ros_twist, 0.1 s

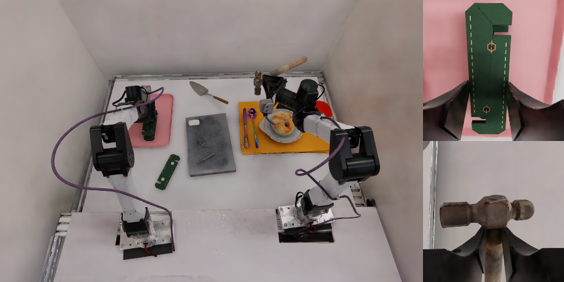R 477 -203 273, 68 73 -6, 8 0 100, 19. L 500 303 62, 57 -4 -82, -8 -100 -1, 48. Camera -148 63 954, 49 -4 -87, -11 -99 -2

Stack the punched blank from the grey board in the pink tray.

right_twist: {linear: {x: 0.000, y: 0.000, z: 0.000}, angular: {x: 0.00, y: 0.00, z: 0.00}}
right_gripper: {position: 0.000}
left_twist: {linear: {x: 0.000, y: 0.000, z: 0.000}, angular: {x: 0.00, y: 0.00, z: 0.00}}
left_gripper: {position: 0.030}
